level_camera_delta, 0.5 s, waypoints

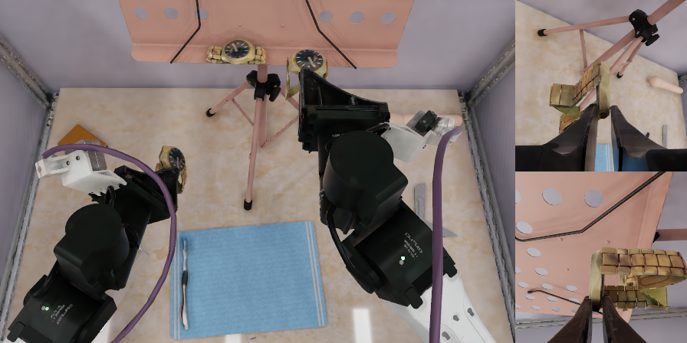R 68 425 306, 5 8 100, 2 100 -8, 11. L -145 566 235, 13 25 96, 81 -58 4, 11. Camera 929, 0 92 38, 100 1 0

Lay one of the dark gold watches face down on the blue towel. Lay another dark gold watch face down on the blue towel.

R504488488503501501489 L580610480512538624489
